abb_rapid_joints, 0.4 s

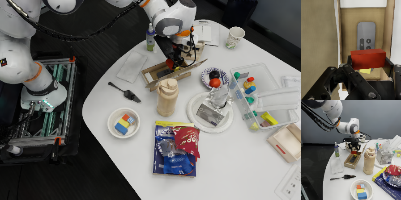R joints 16 35 -3 -101 -1 131 -7, 621 138 97, -10 -7 -99, -35 93 -3, 58. Camera 468 -508 918, 3 46 -88, 100 -6 0
MoveAbsJ [16.1,35.2,-3.3,-100.6,-1.1,130.7,-7.1], vmax, fine, tool0;
g_MoveTo 58.1;

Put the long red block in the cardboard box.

MoveAbsJ [15.6,35.9,-2.3,-99.3,0.0,130.4,-8.7], vmax, fine, tool0;
g_MoveTo 33.4;
